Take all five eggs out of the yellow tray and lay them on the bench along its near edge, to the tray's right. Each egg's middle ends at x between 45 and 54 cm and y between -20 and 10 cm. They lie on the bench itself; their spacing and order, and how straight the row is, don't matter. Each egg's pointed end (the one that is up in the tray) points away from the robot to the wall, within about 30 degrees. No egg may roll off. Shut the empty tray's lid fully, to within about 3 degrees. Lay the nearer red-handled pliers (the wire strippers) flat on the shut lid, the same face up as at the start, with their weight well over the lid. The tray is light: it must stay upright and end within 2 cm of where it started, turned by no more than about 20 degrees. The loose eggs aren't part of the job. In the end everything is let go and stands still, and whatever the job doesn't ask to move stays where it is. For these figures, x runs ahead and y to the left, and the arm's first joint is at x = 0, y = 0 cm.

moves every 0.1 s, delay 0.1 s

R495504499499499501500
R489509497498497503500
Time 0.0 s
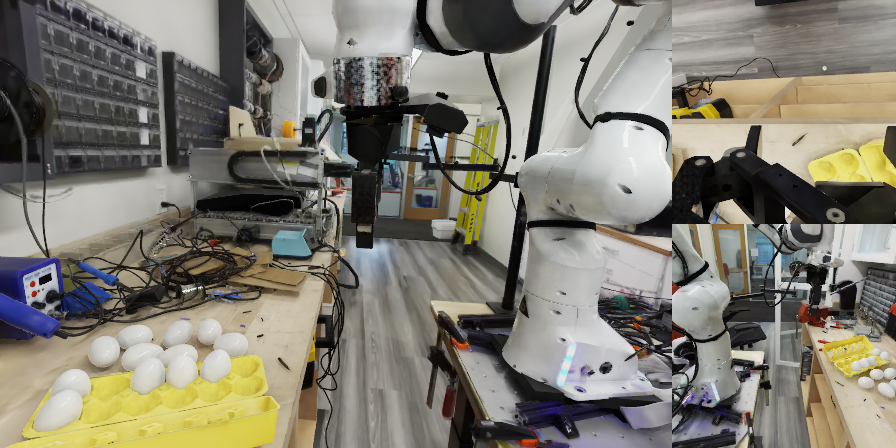C512 R513534362507597525484526405088e619432375

R473521495496493507494
R460532494494490510494
R445544498492485513483
R434552502491483515488
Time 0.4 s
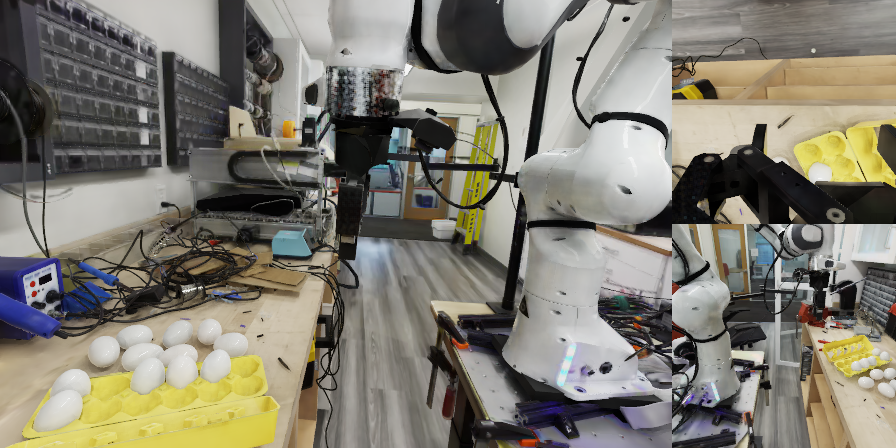C512 R503540359495598520489519402080e613431376

R428555510491481516485
R425557515490481516495
R426557519490481516500
R427557522490481516500
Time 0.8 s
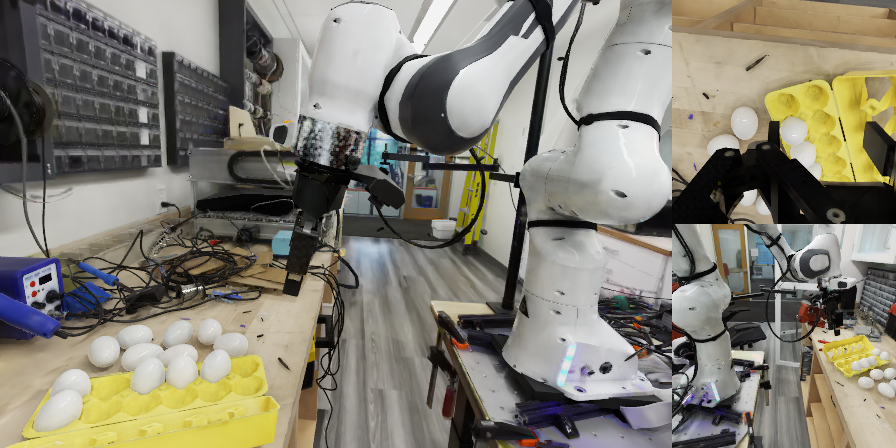C512 R482555362474596507504508400064e595431378

R439552521492483514500
R449547517494486512500
R460538511495489509500
R466531505496491508500
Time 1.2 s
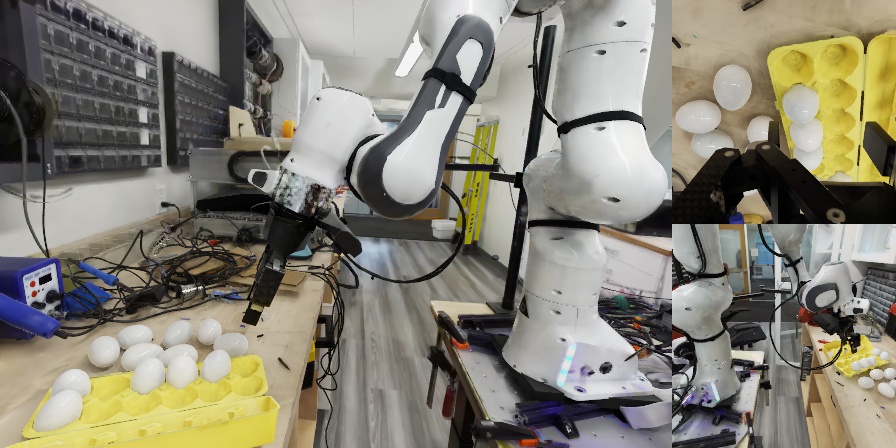C512 R468570368461592495518502402064e574434382

R474522501497494506500
R480516499498496504500
R485509499499498502500
R489503498
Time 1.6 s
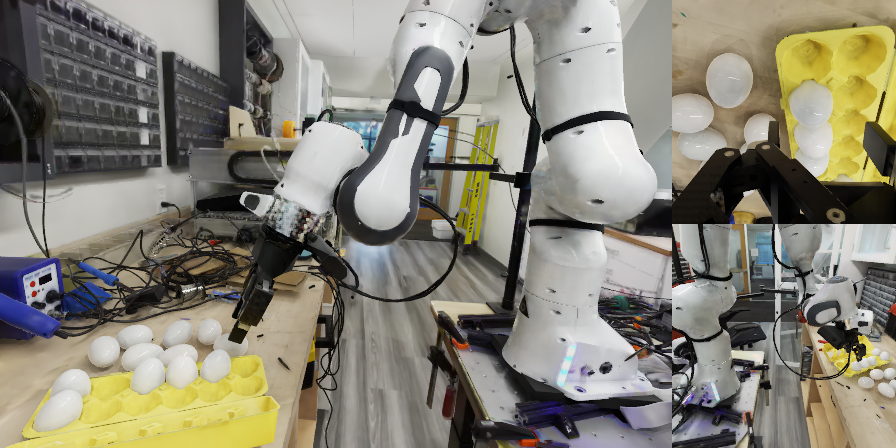C512 R464577368458590491522500402064e564438386

R491499499
R493498500
R494498500
R495498500
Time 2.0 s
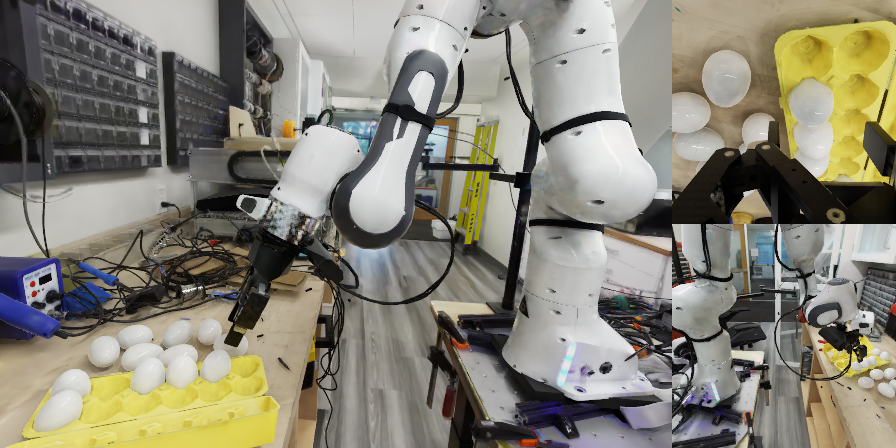C512 R463577368458590491522500403064e562439386

R495499500
R497499499
R498500499
hold
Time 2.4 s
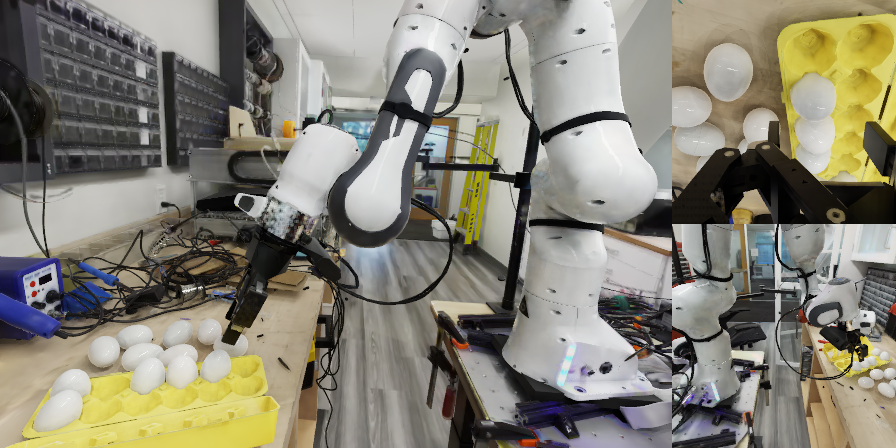C512 R462576368457590491523501403064e562439386

hold
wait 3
R495510498
R490521497
R485532496
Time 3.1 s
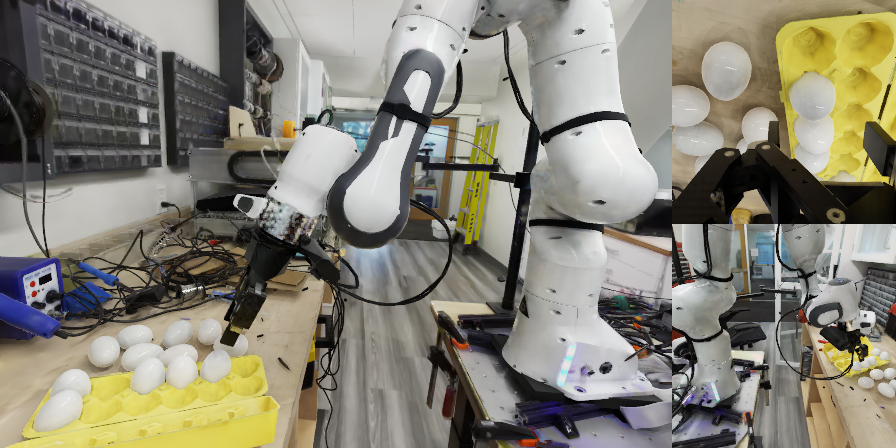C512 R461578368457590490523501403064e559441386

R481539496
R481537497
R483532499
R487520501
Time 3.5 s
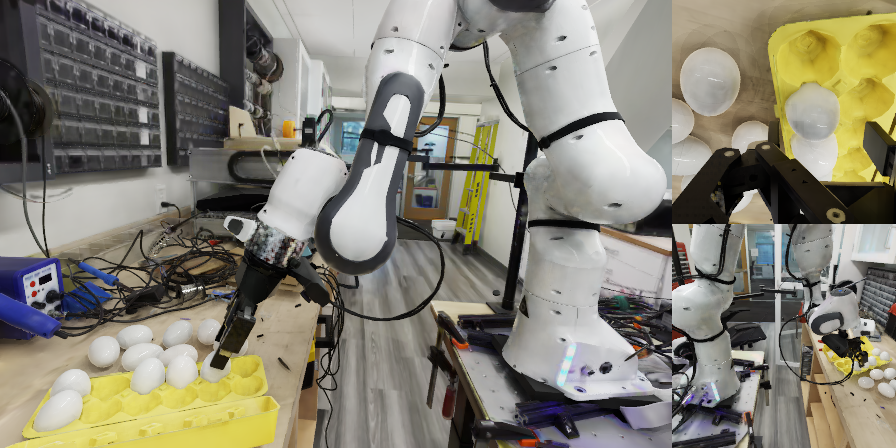C512 R457588366458590490523500403064e551446385

R491511502
R494503503
R497500503
R498499503
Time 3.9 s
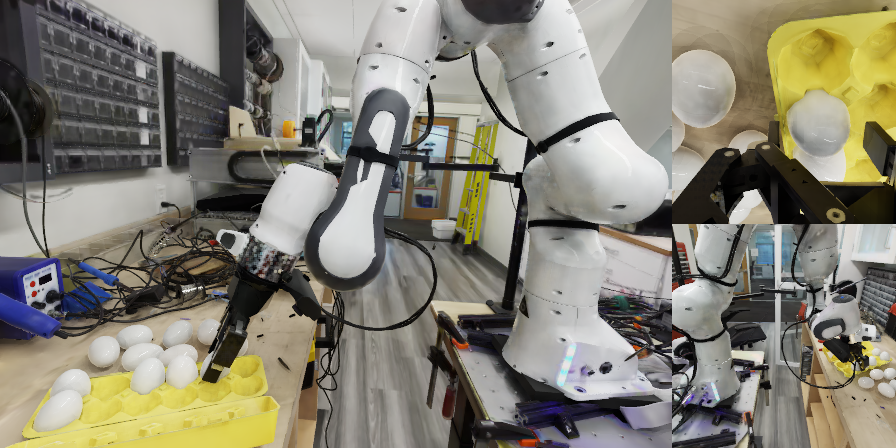C512 R455591366457590490523500403064e547449385

R499499503
R500499502
hold
R501500501500500500460
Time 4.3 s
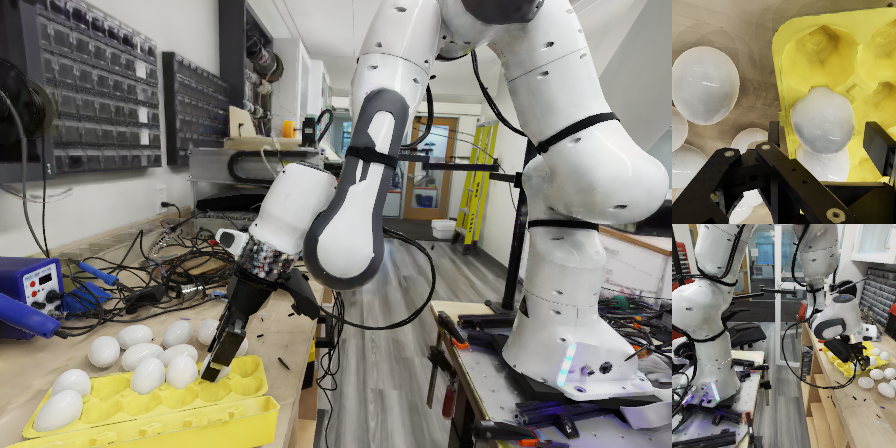C512 R455591366457590490523501403064e547449385

R501500500500500500460
R501499500500500500460
R501499500500500500462
R501500500500500500470
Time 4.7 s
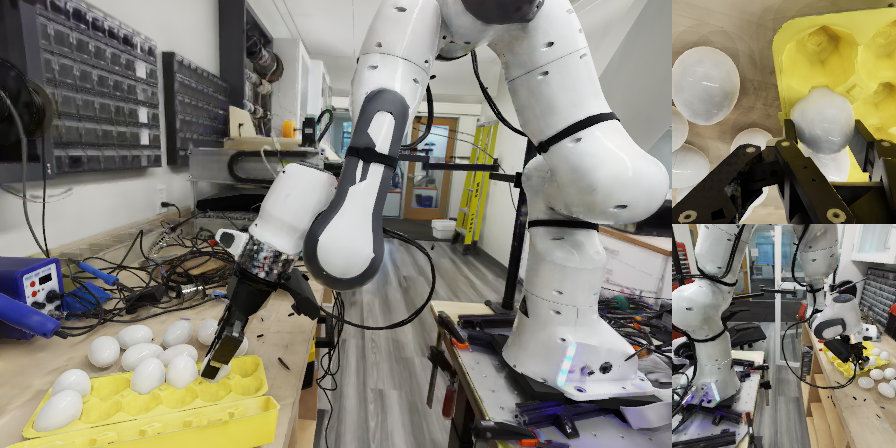C512 R455591366457590491523501403043e547449385

R501500500500500500471
R501494500500500500470
R501489500
R501477500
R501466500
R504457503500500498490
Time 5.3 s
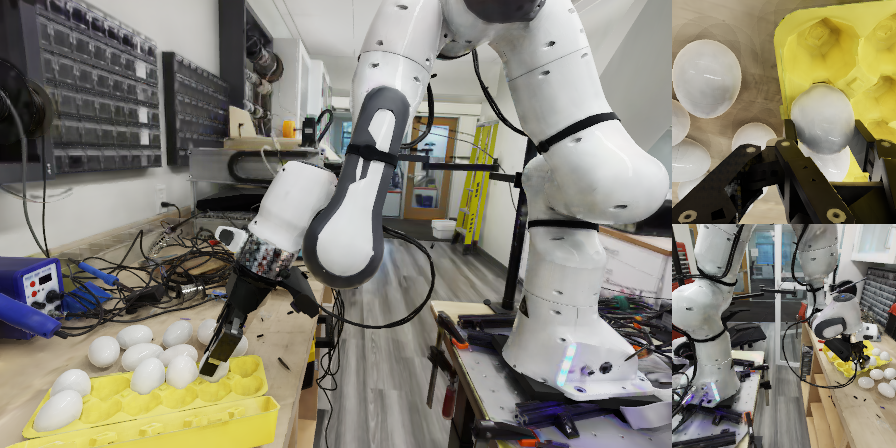C512 R453587366456589491523501403043e550447385

R509452505500500495490
R516455516501502489490
R522461526501503484490
R529472542502505478490
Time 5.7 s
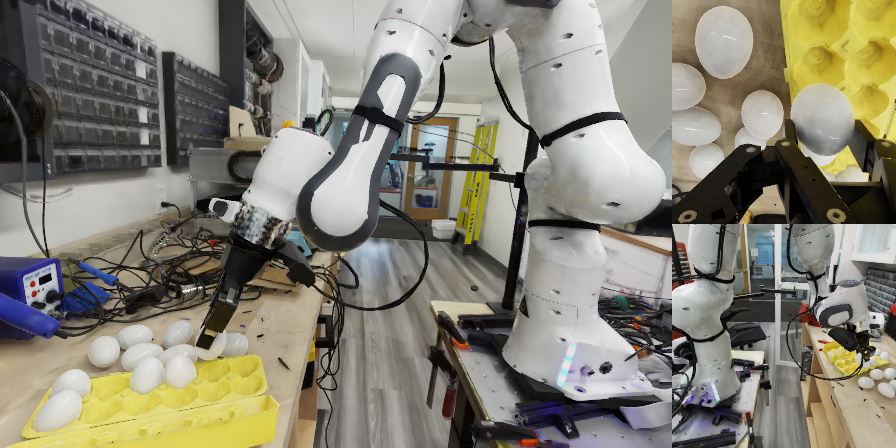C512 R454576369462592491523500403043e558442386

R532481553502506474490
R536489567502507469490
R538493577503507465490
R539495587503507462490
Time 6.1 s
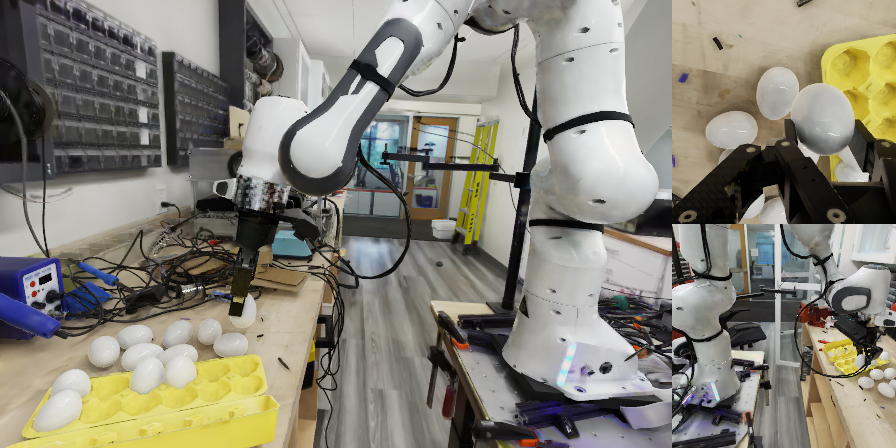C512 R465572386490599495515496401043e564438388

R539496593504507460490
R536502593503507459490
R533509591503507459490
R527522582503507460490
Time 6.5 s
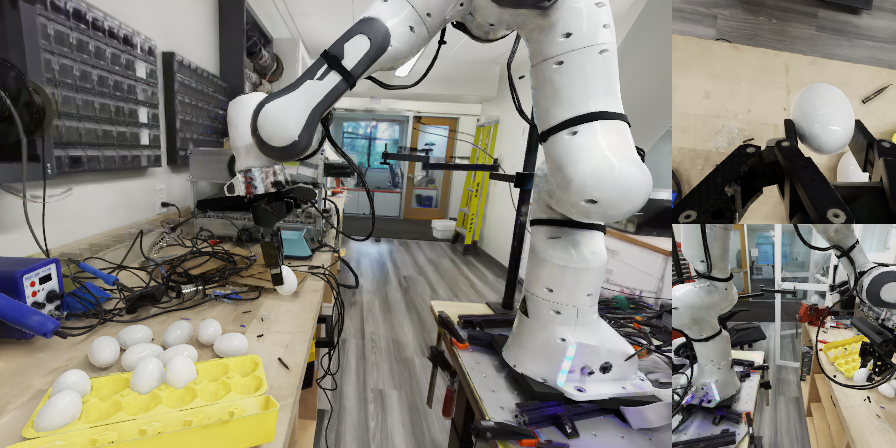C512 R479569413529596497506495400043e559443395

R523531575503507460490
R516542561503507463490
R511549551503506466490
R504551536504506471490
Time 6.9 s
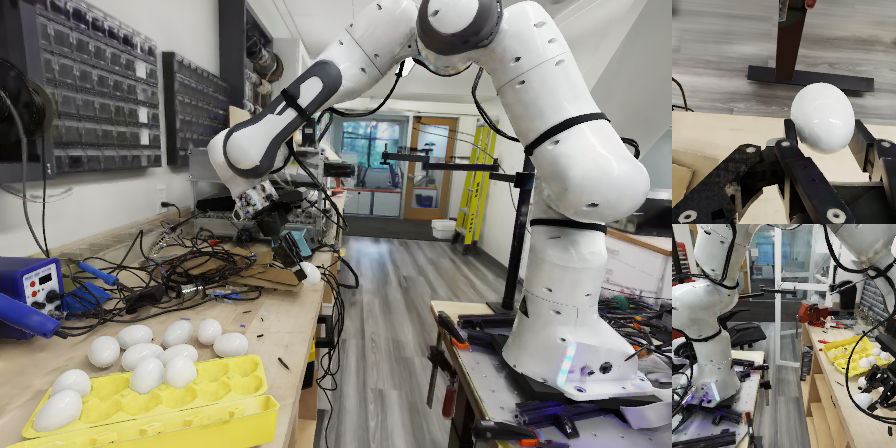C512 R488576430557582496499495400043e545455403

R500551526504505476490
R496543517505504483490
R494534511505503489490
R494521509505502493490
